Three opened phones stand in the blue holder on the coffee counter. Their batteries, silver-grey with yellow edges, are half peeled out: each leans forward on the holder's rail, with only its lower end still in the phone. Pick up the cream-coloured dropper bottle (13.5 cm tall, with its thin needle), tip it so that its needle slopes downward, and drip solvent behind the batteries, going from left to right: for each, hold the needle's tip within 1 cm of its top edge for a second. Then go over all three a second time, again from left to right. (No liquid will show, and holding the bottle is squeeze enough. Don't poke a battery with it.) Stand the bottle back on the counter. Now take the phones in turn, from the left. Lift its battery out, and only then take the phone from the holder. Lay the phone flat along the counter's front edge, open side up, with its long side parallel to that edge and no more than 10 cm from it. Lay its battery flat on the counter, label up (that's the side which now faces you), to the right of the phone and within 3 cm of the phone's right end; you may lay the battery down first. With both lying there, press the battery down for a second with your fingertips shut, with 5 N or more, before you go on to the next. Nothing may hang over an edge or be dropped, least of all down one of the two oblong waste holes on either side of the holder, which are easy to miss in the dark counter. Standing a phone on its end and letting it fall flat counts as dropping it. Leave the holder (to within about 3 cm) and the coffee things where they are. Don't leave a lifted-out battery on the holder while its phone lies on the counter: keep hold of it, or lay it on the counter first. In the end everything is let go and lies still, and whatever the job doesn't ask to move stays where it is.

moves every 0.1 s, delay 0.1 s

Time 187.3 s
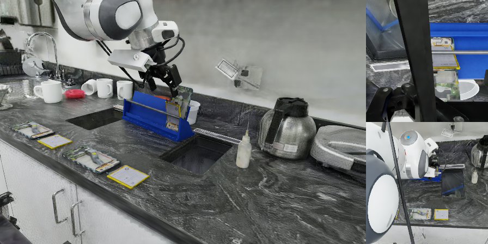C520 R487543425528589536423498563088e410429324

R508506502
R504503502
hold
hold
R499498499
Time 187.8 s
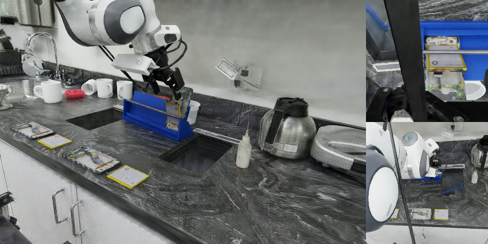C520 R489545426530589535423500564088e410430328

R499498498
R499498498
R498498498
R498498499
R498498499
R498499499
R498499499
R501508502
R504517505
R506523508
R507522507
R509523508
R511520509
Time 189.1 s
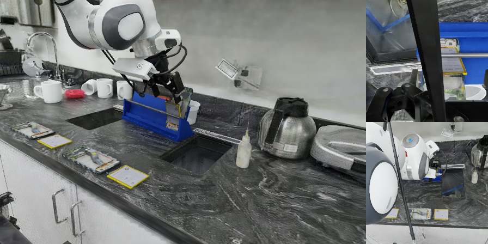C520 R489549427529589535424499565088e411431331

R511518510
R511517509
R510516509
R510516508
R509516508
